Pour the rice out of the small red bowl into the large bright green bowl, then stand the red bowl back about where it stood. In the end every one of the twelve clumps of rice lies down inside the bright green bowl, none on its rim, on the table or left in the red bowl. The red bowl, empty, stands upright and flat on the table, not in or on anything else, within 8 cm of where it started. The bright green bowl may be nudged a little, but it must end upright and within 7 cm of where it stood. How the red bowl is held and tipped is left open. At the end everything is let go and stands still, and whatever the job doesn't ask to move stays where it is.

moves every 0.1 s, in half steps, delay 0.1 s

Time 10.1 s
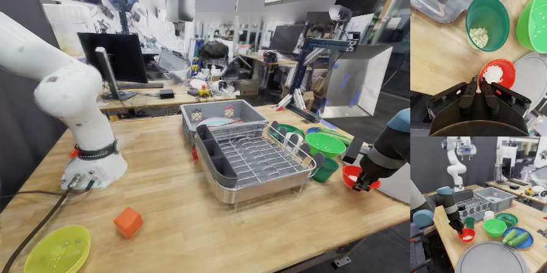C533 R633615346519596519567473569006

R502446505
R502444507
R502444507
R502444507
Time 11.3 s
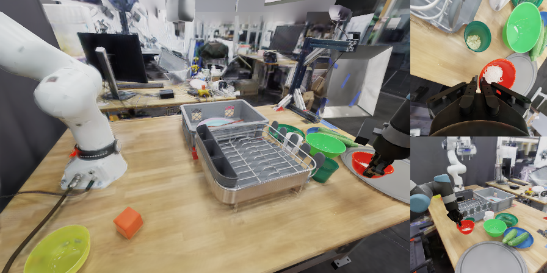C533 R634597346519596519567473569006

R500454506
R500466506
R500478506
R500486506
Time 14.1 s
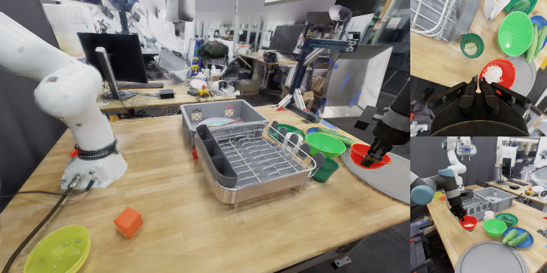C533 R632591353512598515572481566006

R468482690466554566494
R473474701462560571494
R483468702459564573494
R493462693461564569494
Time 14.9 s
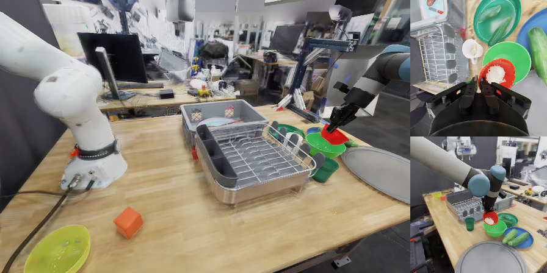C533 R627586395461592493588539525006

R505486544490514516494
R504492525495508507494
R502496513
R502498507
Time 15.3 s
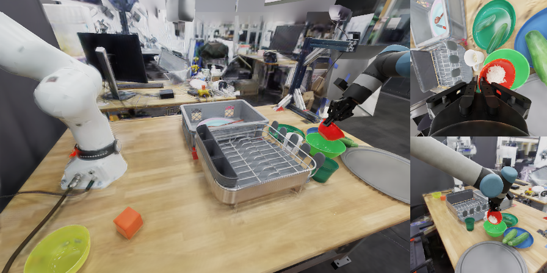C533 R627584401453588492586548516006

R501498504
R501498504
hold
hold
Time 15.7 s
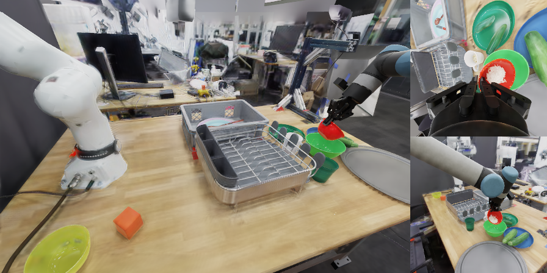C533 R628584402453588492586548515006

hold
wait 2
R503498499496500518494
R504494499494500534494
R506490502491500548494
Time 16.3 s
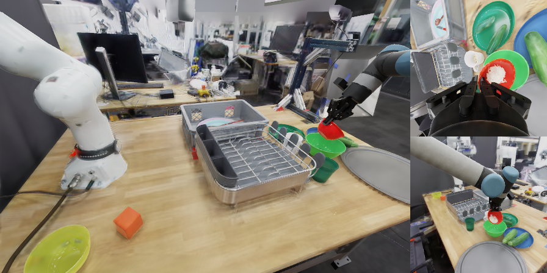C533 R628584402451587491585550515006

R509486503490500558494
R511484506490500564494
R513484507489500566494
R513484507490500569494
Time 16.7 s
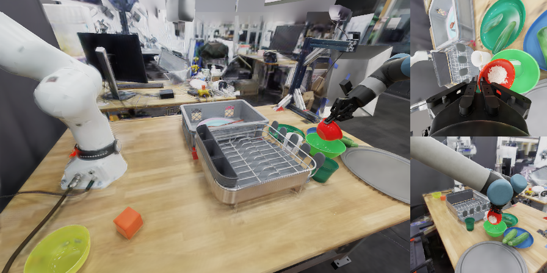C533 R628583402433573487572568512006

R514482507490502569494
R514482507489502566494
R515482505489502566494
R515484505490502564494
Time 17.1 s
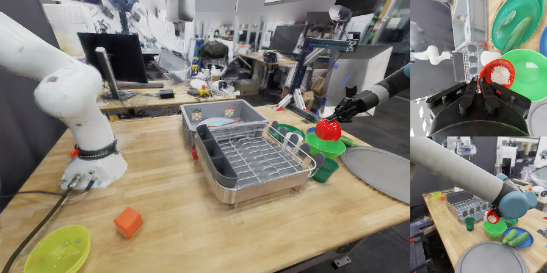C533 R629581403415551484550586509006

R515484505490502562494
R515484505490502562494
R515484505491502561494
R515484505490502558494
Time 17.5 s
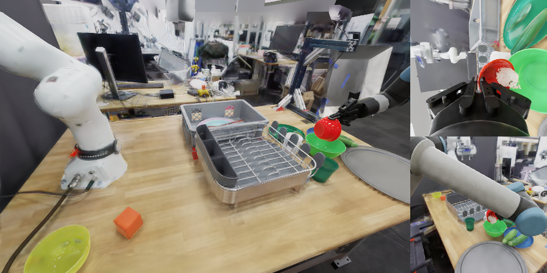C533 R631579403405526483526597504006

R515486505491502556494
R514486503492502552494
R514488503491502548494
R512490502494502540494
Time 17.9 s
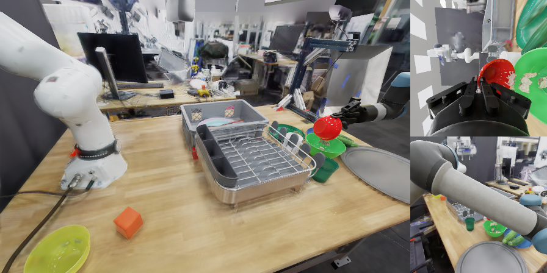C533 R632577403402502482502600500006

R509492503494500534494
R508494503496500524494
R506496502498500516494
R502498501499500508494
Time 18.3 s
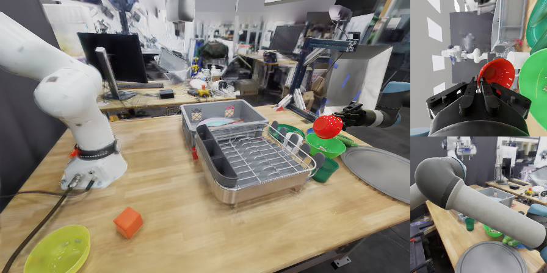C533 R633576404402487483488599498006

hold
hold
hold
hold
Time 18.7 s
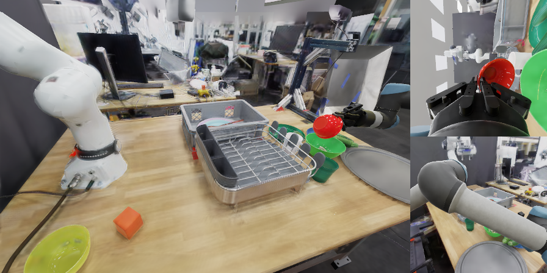C533 R634576404403485483485599498006

hold
R502502488507498487494
R504504476514494473494
R506504464520492461494
R507504458526490452494
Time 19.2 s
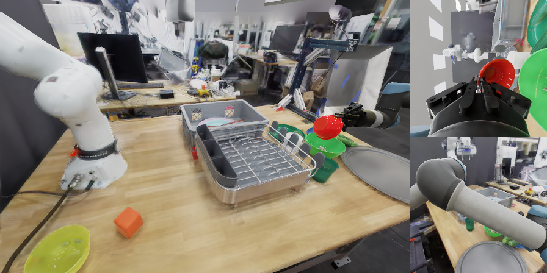C533 R634577403402489482489599500006

R508504454528488446494
R509506452529488442494
R509508452529488442494
R509508452532488441494
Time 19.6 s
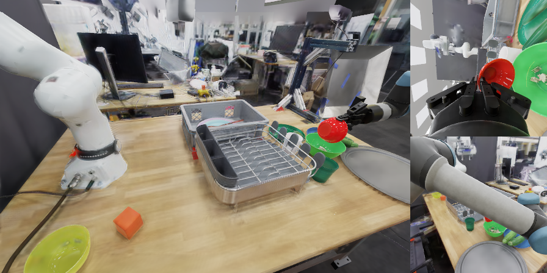C533 R634578397403512477510599511006

R506510453532490441494
R504510453532488441494
R504510453532488441494
R502512452531488443494
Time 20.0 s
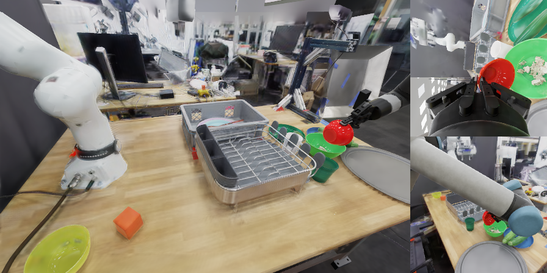C533 R636580392411538475532592524006

R502512454531488443494
R502514454531490443494
R502514454531490443494
R502514454532490441494
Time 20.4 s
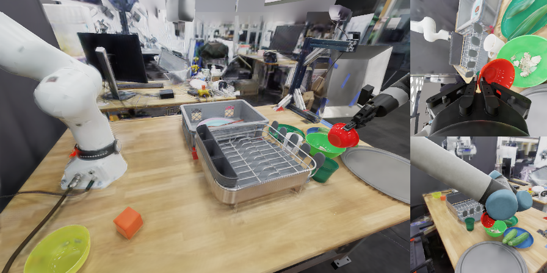C533 R636582386424560477550578537006

R501514456532488441494
R499516455532488441494
R499516455531488443494
R499516455531488443494
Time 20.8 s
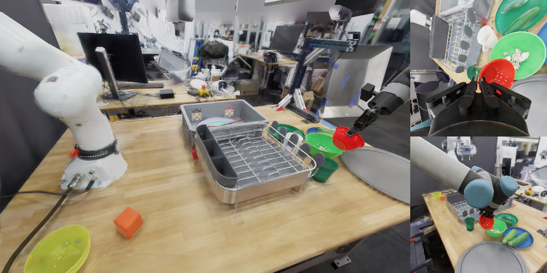C533 R637584381442579482565558549006

R499516455531488443494
R498516457531488443494
R498516457531490443494
R498516457531490443494
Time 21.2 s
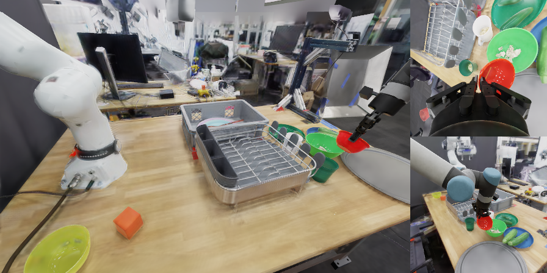C533 R637587376463592490573535559006

R498516457531490443494
R498518457531488443494
R498518459531488443494
R498518459532488441494
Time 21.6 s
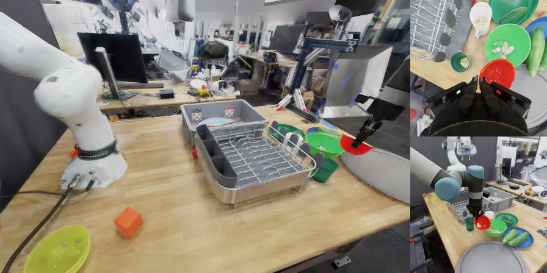C533 R637589371486599501575510565006

R498518459534488442494
R498516459533488444494
R496518458526492458494
R494518457517494470494
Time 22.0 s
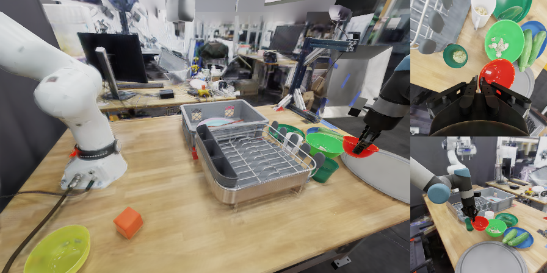C533 R637592367510599513571483569006

R492518457510498484494
R492520457505498491494
R492522457
R491524459
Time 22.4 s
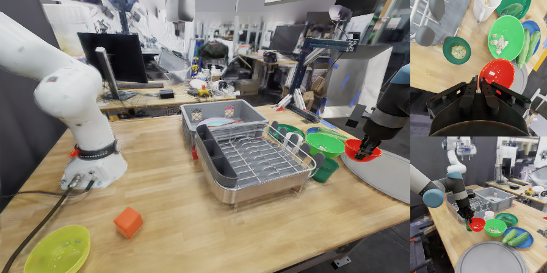C533 R637594362519596519567473569006

R491524459
R491526459
R491526461
R491528461
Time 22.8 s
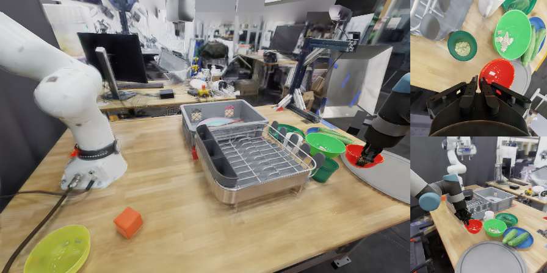C533 R636598357520596519567473569006

R491530461
R490532462
R490534462
R491536465
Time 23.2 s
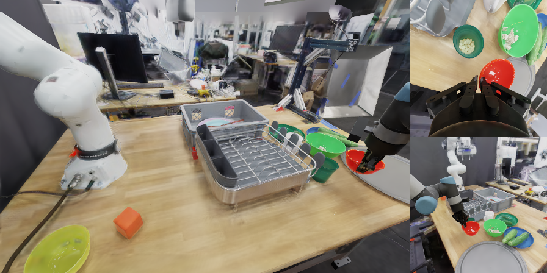C533 R635601353520596519567473569006

R491538467
R492540469
R492542474
R494544476
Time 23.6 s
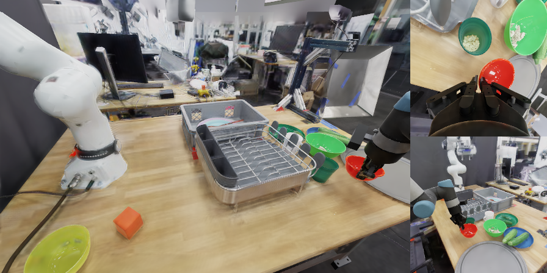C533 R634605350520596519567472569006

R494546481
R495548485
R496544488
R496542492
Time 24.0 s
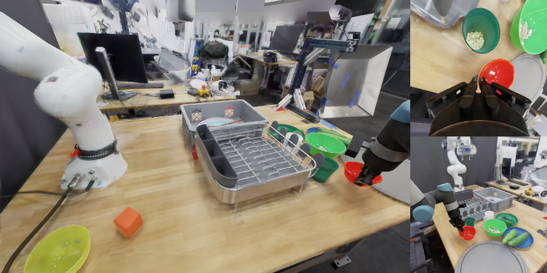C533 R634611348520596519567472569006

R498534493
R498528495
R498520495502502501524
R499514496502502501524
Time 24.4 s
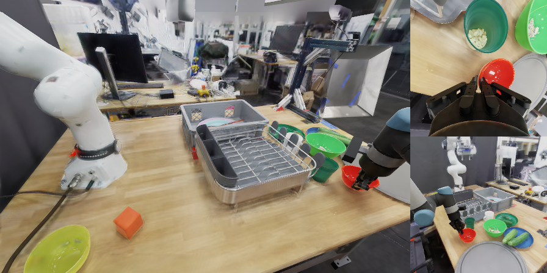C533 R634615347520596519567472569006

R499510496502502501524
R499506496500500500524
R496492494500500500517
R494478492500500500505
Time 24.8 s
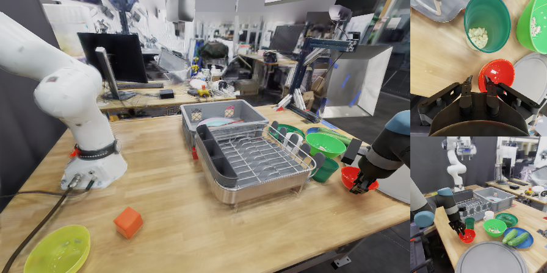C533 R634616347520596520567472569030

R491468488500500500540
R491458488500500500540
R490454488500500500540
R490452488502500501540
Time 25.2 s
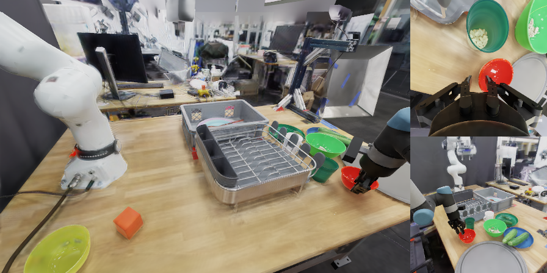C533 R633614346520596519567472569043

R489450490502502501534
R489448490502502501520
R489448490502502501510
R489448490502500501509
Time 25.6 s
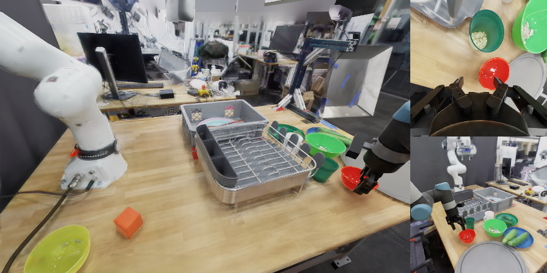C533 R632608345520596519567473569080

R488448492
R488448492
R491458495
R493470495
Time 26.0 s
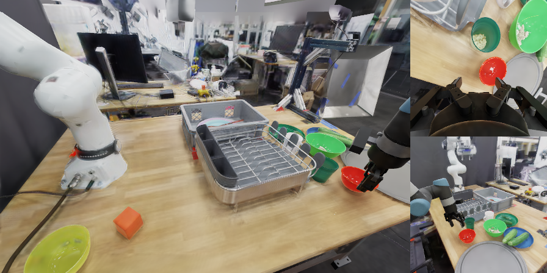C533 R631603344520596519567473569085

R496480499
R498488499
R497492501
R497494501
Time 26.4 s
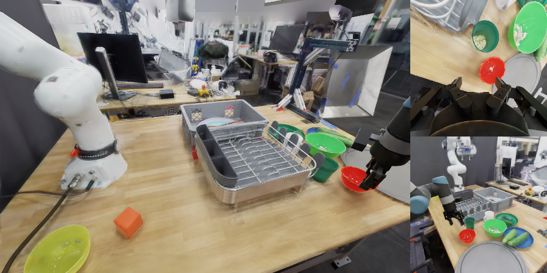C533 R630600343519596519567473569085

R497494501
R499496502
hold
hold
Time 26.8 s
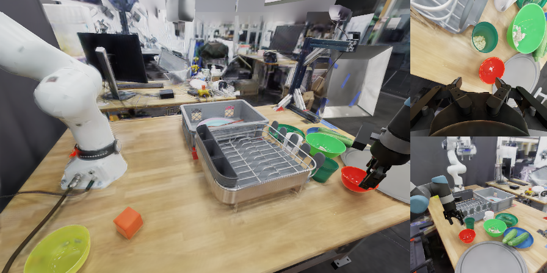C533 R630600343519596520567472569085

hold
hold
hold
hold
